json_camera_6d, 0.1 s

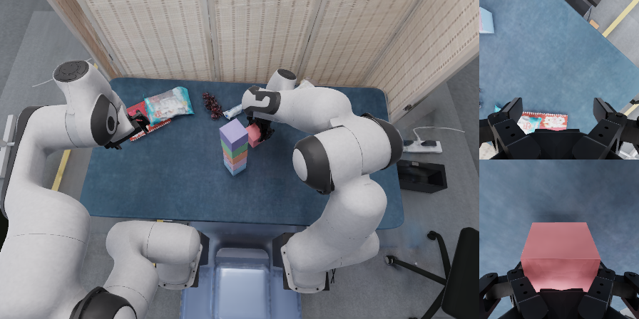R 67 -114 1138, -28 53 80, 59 75 -29, 66. L -342 -66 834, -1 35 94, -81 55 -21, 85. Camera 1123, 0 -36 -93
{"right": {"position": [0.067, -0.114, 1.138], "rotation": [0.758, -0.392, 0.522, 0.590, 0.753, -0.291], "gripper": 0.066}, "left": {"position": [-0.342, -0.066, 0.834], "rotation": [0.588, 0.758, -0.280, -0.809, 0.549, -0.212], "gripper": 0.085}}

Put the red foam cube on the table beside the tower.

{"right": {"position": [0.067, -0.110, 1.151], "rotation": [0.758, -0.390, 0.522, 0.586, 0.758, -0.286], "gripper": 0.026}, "left": {"position": [-0.342, -0.066, 0.835], "rotation": [0.588, 0.759, -0.281, -0.809, 0.548, -0.213], "gripper": 0.085}}
